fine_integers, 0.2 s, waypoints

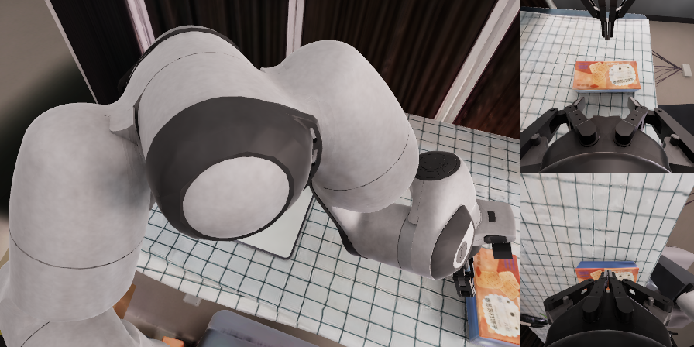R 434 -431 124, -4 26 -97, -99 -13 1, 1. L 413 -264 110, 7 -50 -86, -99 -13 0, 85. Camera -3 0 795, 55 24 -80, 40 -92 -1
43373,-43142,12423,-22225,19516,3029,148,41268,-26440,11026,20601,-17987,5641,8493

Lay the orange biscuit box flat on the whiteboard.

43749,-43328,11518,-22224,19387,3066,0,41456,-27157,10020,20444,-17794,5791,8493
